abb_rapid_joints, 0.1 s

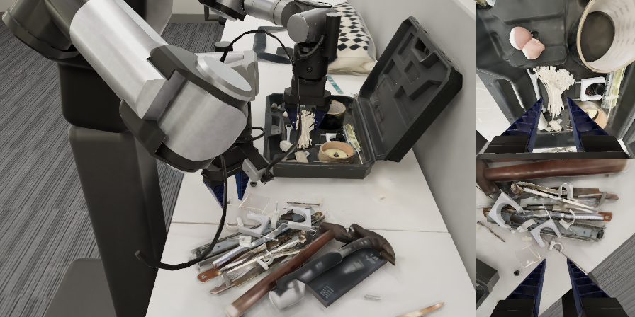R joints -61 -52 80 -131 -53 86 54, 217 -141 59, 9 -10 -99, -74 -67 0, 44. L joints -47 45 -43 -87 59 86 -36, 385 199 37, 0 0 -100, 99 -11 0, 50. Camera 290 -860 670, -7 82 -57, 100 7 -1
T_ROB_R: MoveAbsJ [-61.2,-51.9,79.6,-130.5,-52.9,85.6,53.6], vmax, fine, tool0;
T_ROB_R: g_MoveTo 43.8;
T_ROB_L: MoveAbsJ [-46.7,45.1,-43.5,-87.5,59.5,86.1,-36.1], vmax, fine, tool0;
T_ROB_L: g_MoveTo 50.2;

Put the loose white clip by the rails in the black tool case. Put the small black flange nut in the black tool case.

T_ROB_R: MoveAbsJ [-61.1,-51.8,79.7,-130.5,-52.8,85.5,53.7], vmax, fine, tool0;
T_ROB_R: g_MoveTo 44.3;
T_ROB_L: MoveAbsJ [-49.7,48.6,-40.2,-95.6,64.0,93.4,-40.4], vmax, fine, tool0;
T_ROB_L: g_MoveTo 49.3;
